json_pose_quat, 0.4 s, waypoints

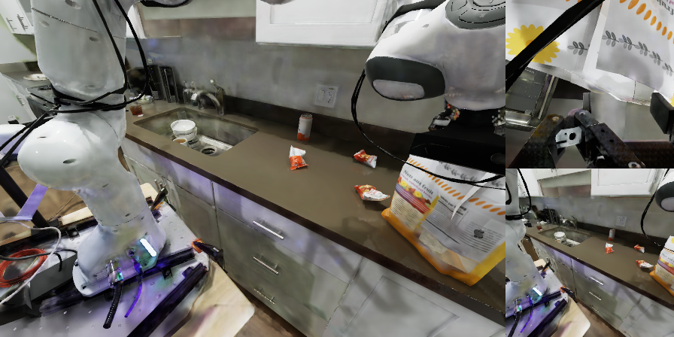R 568 -536 278, 71 -22 -67, 13 98 -18, 61. Camera -8 -485 481, 56 60 -57, 73 -68 0
{"arm": {"position": [0.568, -0.536, 0.278], "rotation": [0.392, 0.026, 0.913, -0.107], "gripper": 0.061}}

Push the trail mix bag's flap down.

{"arm": {"position": [0.515, -0.499, 0.334], "rotation": [0.386, 0.037, 0.915, -0.109], "gripper": 0.084}}
